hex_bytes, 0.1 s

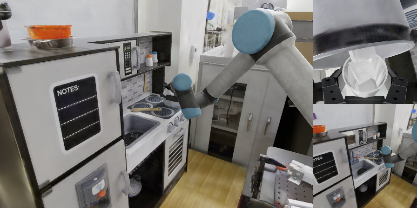R 99 358 1075, -3 41 91, -98 -19 5, 48. Camera 440, 0 39 92, 100 0 0

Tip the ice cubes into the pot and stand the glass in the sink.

8008008007FE7F37E4E81
